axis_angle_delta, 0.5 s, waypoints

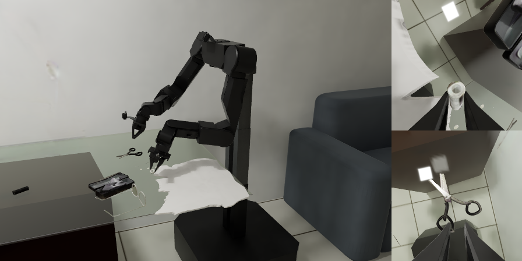R 533 -197 101, 41 -11 -91, -26 -97 0, 18. L 523 139 53, 37 -8 -93, 81 -47 36, 20. Base. Camera 918 1635 805, -36 -87 -34, -93 38 0

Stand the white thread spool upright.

right position: 0.0 0.0 0.0; rotation: 0.92 -0.38 0.03 0.1; gripper: 1.9
left position: -0.3 -1.5 0.6; rotation: 0.68 -0.58 -0.45 18.8; gripper: 0.9
base: 0.0 0.0 0.0
